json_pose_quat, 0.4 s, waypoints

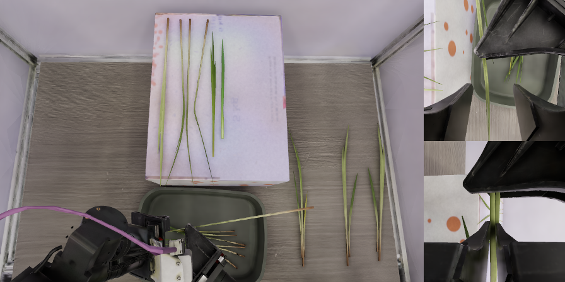R 235 32 282, 63 77 -14, 18 2 98, 6. L 233 76 283, 13 -68 -72, -99 -4 -14, 52. Camera 298 -5 851, 21 -2 -98, -1 -100 2
{"right": {"position": [0.235, 0.032, 0.282], "rotation": [0.182, 0.298, 0.692, 0.631], "gripper": 0.006}, "left": {"position": [0.233, 0.076, 0.283], "rotation": [0.209, 0.651, -0.660, 0.311], "gripper": 0.052}}

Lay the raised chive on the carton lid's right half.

{"right": {"gripper": 0.003}, "left": {"position": [0.232, 0.078, 0.288], "rotation": [0.210, 0.644, -0.662, 0.320]}}
